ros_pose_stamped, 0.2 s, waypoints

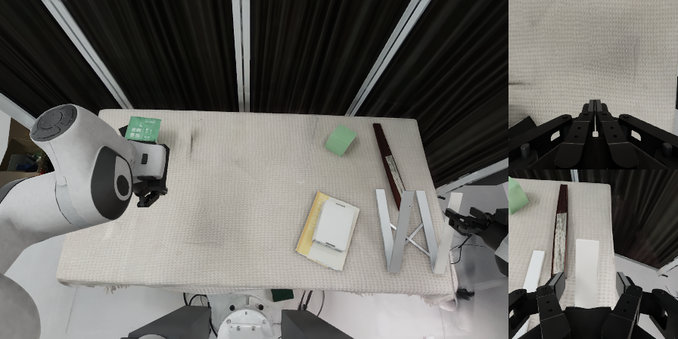R 410 -569 153, 62 5 -78, 9 -100 1, 60. L 423 227 204, 1 -16 -99, -100 -4 0, 1. Camera 234 -2 863, 36 0 -93, 4 -100 2
right_pose: {position: {x: 0.4104, y: -0.5693, z: 0.1533}, orientation: {x: -0.943, y: -0.043, z: -0.331, w: 0.009}}
right_gripper: {position: 0.0601}
left_pose: {position: {x: 0.4235, y: 0.2266, z: 0.2042}, orientation: {x: 0.720, y: -0.689, z: 0.057, w: 0.055}}
left_gripper: {position: 0.0010}

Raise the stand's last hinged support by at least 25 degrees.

right_pose: {position: {x: 0.3949, y: -0.5769, z: 0.2095}, orientation: {x: -0.949, y: -0.019, z: -0.314, w: 0.011}}
right_gripper: {position: 0.0597}
left_pose: {position: {x: 0.4235, y: 0.2268, z: 0.2042}, orientation: {x: 0.721, y: -0.689, z: 0.057, w: 0.055}}
left_gripper: {position: 0.0000}
